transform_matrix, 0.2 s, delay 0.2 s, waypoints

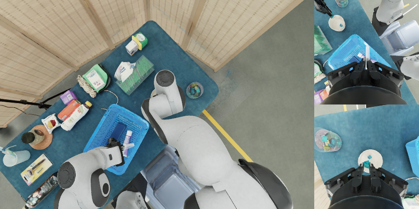R 384 -326 126, -2 -1 -100, 4 100 -1, 17. L 289 21 240, -11 -24 -96, -91 40 0, 3. Camera 288 -201 1016, 8 -6 -99, -62 -79 0
right matrix: -0.999 0.036 -0.022 0.384 0.036 0.999 -0.013 -0.326 0.022 -0.014 -1.000 0.126; gripper: 0.017
left matrix: -0.390 -0.914 -0.107 0.289 -0.881 0.405 -0.245 0.021 0.267 -0.001 -0.964 0.240; gripper: 0.003

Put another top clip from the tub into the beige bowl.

right matrix: -0.998 0.055 -0.028 0.398 0.055 0.998 0.000 -0.310 0.028 -0.001 -1.000 0.079; gripper: 0.000
left matrix: -0.391 -0.914 -0.108 0.290 -0.881 0.405 -0.243 0.021 0.266 0.001 -0.964 0.241; gripper: 0.000
